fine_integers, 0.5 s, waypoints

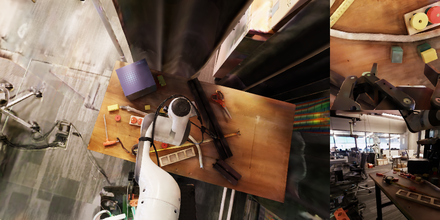R 627 -130 110, 0 1 -100, 52 86 1, 81. Camera 519 -77 989, 17 0 -99, 1 -100 0
62698,-12996,11017,8435,30231,101,8144

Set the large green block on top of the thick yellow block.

63757,-13199,3501,9100,30049,70,5719
